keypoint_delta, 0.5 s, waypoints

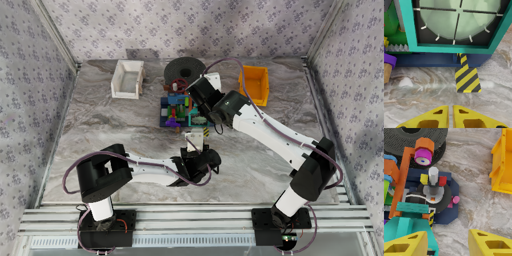R 60 706 503, 2 70 71, 99 -12 8, 29. L 8 853 428, 9 44 89, 99 -9 -5, 0. Camera 947, -1 87 49, 100 1 0

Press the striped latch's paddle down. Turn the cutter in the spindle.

R491492546523528470515535453 L543538525483476513482473511
